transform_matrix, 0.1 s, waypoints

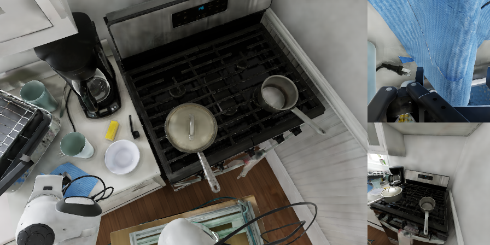R 320 444 94, 48 31 -82, -48 88 5, 70. Camera 152 30 894, 33 -11 -94, -24 -97 2
matrix: -0.732 -0.479 0.484 0.320 -0.366 0.876 0.313 0.444 -0.574 0.052 -0.817 0.094; gripper: 0.070

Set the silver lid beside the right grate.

matrix: -0.736 -0.481 0.476 0.320 -0.367 0.875 0.317 0.444 -0.569 0.059 -0.821 0.094; gripper: 0.071
